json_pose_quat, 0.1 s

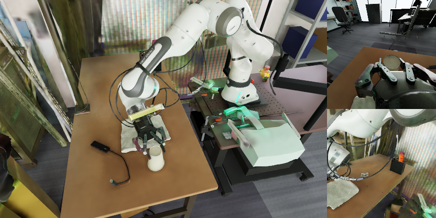R 543 412 81, -29 84 -47, 95 32 -3, 61. Camera 599 866 764, -13 -72 -69, -98 18 0
{"arm": {"position": [0.543, 0.412, 0.081], "rotation": [0.426, -0.506, -0.691, -0.293], "gripper": 0.061}}

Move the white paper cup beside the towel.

{"arm": {"position": [0.546, 0.415, 0.067], "rotation": [0.417, -0.503, -0.694, -0.301]}}
